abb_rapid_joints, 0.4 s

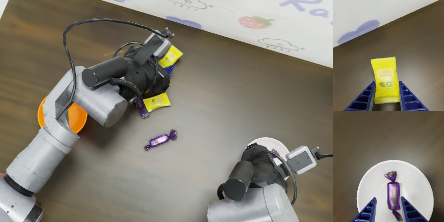R joints -13 -21 34 -128 9 103 -6, 339 -183 92, 51 -23 -83, -65 -73 -19, 34. L joints -21 17 -14 -90 25 50 99, 507 107 55, 66 -35 -66, -48 -88 0, 33. Camera 174 3 1009, 22 7 -97, 30 -95 0
T_ROB_R: MoveAbsJ [-13.4,-21.1,34.3,-127.9,9.3,102.9,-6.4], vmax, fine, tool0;
T_ROB_R: g_MoveTo 33.7;
T_ROB_L: MoveAbsJ [-21.5,17.0,-13.6,-89.8,25.1,50.1,99.3], vmax, fine, tool0;
T_ROB_L: g_MoveTo 33.3;

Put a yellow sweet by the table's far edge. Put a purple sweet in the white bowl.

T_ROB_R: MoveAbsJ [-13.3,-21.1,34.2,-127.9,9.3,102.9,-6.5], vmax, fine, tool0;
T_ROB_R: g_MoveTo 34.5;
T_ROB_L: MoveAbsJ [-24.6,17.4,-18.5,-78.4,27.1,40.6,99.2], vmax, fine, tool0;
T_ROB_L: g_MoveTo 0.0;
